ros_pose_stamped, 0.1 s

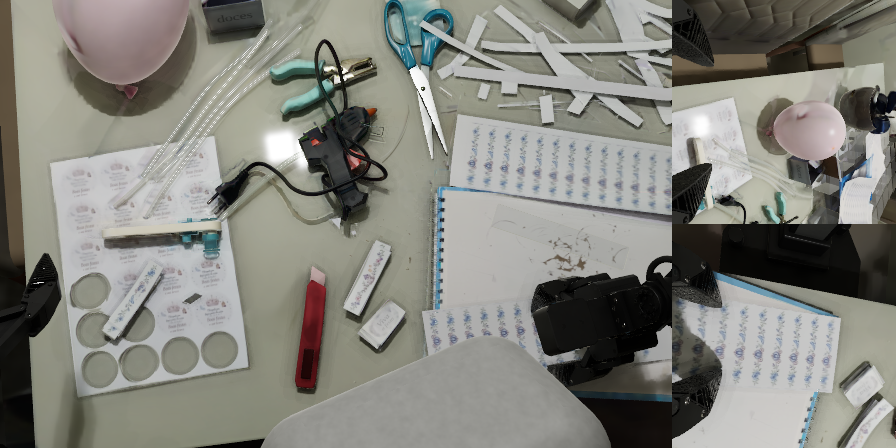R 207 -228 20, -1 34 -94, 100 9 2, 63. L 375 343 202, 77 -21 -60, -27 -96 0, 92. Camera 140 35 1111, 22 -3 -98, -16 -99 0
right_pose: {position: {x: 0.2073, y: -0.2282, z: 0.0201}, orientation: {x: -0.665, y: -0.726, z: -0.125, w: 0.122}}
right_gripper: {position: 0.0628}
left_pose: {position: {x: 0.3750, y: 0.3428, z: 0.2020}, orientation: {x: 0.886, y: -0.121, z: 0.445, w: 0.058}}
left_gripper: {position: 0.0924}

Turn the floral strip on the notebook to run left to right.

right_pose: {position: {x: 0.2039, y: -0.2295, z: 0.0184}, orientation: {x: -0.666, y: -0.726, z: -0.120, w: 0.124}}
right_gripper: {position: 0.0631}
